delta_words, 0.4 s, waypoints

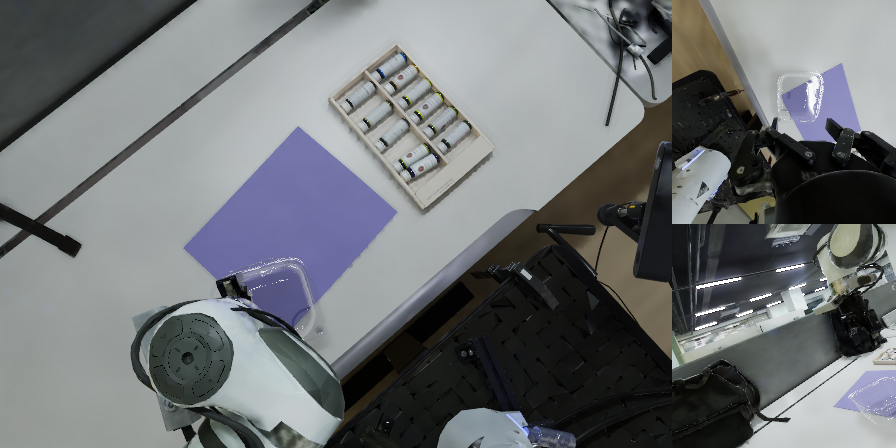R -114 763 -52, 0 100 0, -32 0 95, 81. Camera 1001, 0 99 12, 100 0 0

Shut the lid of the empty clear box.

R left 1 down 2 tipaway 0 open 1
